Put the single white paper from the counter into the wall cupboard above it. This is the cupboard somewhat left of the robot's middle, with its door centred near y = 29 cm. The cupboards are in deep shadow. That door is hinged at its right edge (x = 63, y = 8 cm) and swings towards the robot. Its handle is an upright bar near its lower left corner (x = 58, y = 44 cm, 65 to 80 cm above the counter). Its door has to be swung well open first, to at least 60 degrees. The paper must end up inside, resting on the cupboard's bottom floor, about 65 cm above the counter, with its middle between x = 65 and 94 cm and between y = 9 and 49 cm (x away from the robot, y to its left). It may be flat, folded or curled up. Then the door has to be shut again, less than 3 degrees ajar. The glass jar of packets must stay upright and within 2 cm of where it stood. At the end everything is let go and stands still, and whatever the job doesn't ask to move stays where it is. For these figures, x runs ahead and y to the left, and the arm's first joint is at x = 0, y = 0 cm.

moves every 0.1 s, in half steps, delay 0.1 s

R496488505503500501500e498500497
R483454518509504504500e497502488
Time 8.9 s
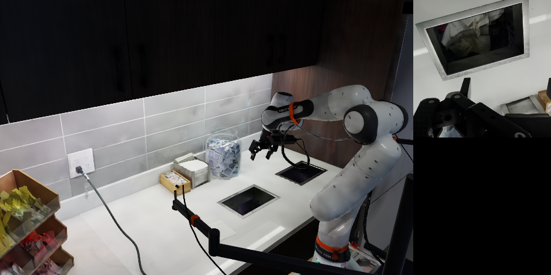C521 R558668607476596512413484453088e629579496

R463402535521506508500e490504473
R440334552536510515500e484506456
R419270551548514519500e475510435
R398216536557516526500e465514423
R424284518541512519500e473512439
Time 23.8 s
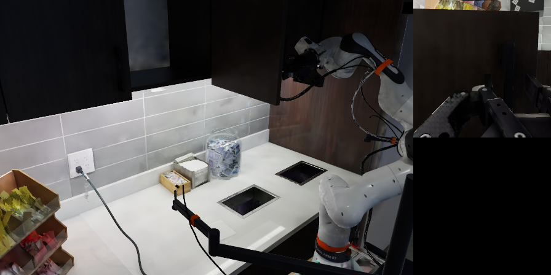C521 R560555549421526444558500418044e679607515

R497498495
R497498495
R500496496
R527502509498502501506
R554506522498504501506
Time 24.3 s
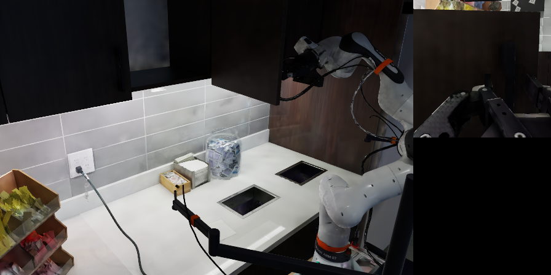C521 R560555548421527445557500418045e679607514

R578510534498506501500
R574510531
R575528514502512499505
R574548498505518492505
R574566486505524490500
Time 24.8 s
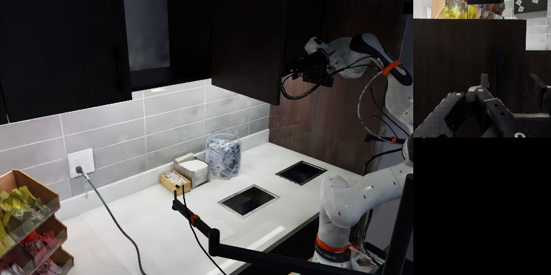C521 R572556553418527449553501415056e681610507

R559578463506528484506
R541586441508530479506
R523584431508530476500
R507584425507528474505
R496584422506528472505
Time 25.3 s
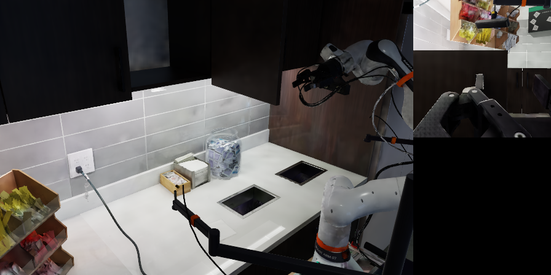C521 R579567545415539465539502408062e683616490

R491584423506528472500
R487582423506528472505
R484578422506528472505
R484576422505528473500
R491560444504524481500
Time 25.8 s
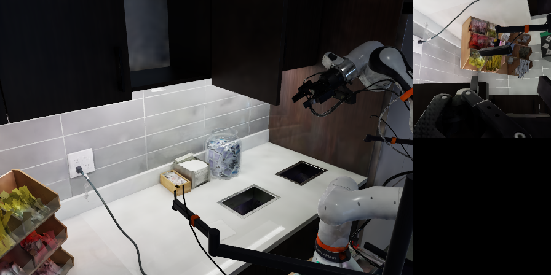C521 R575577531419554477527500404072e680621474

R490560447504522481506
R490560443503524479506e484544441
R484564434503524475505e479542440
R487552446503522479500
R484552444503524479505
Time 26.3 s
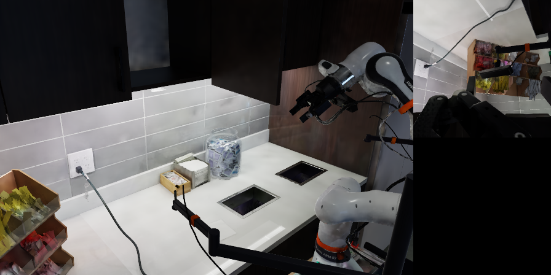C521 R570587518427568488516500401078e675625463

R480550439502524480505
R478552431502524480500
R481544441502520485500
R485538446501518487505
R487532454498516489505
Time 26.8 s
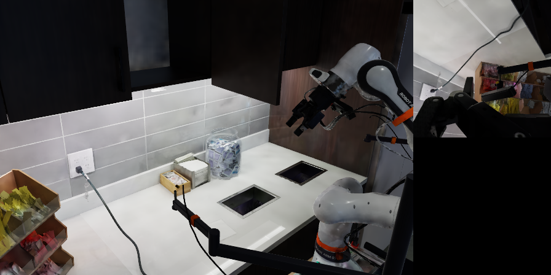C521 R565595508438578497507501400084e670627456

R489528457497516492505
R493524462497514492500
R494520468498514494500
R497516473500512496500
R498512475499512498500
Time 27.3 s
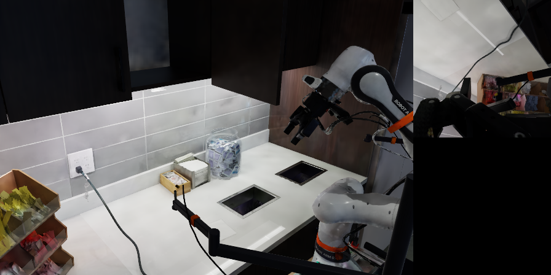C521 R562600502444583499503500400088e668627453

R499508477500512500500
R501506478500512500500
R501506478502512499500
R502504480500510500500
R505500485501510502500e510518501
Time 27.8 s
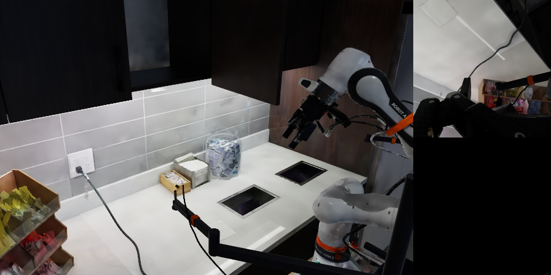C521 R560602499447585500500500400088e667627452

R507498489499508503500e513518501
R508496490500508504500
R509496492500508504500
R509496492500508504500
R507498493502506503500
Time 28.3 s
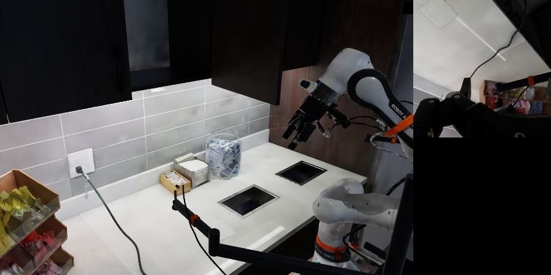C521 R560602498447585501498499400088e667628452

R506500494
R503502498
hold
R500504504
R498504508
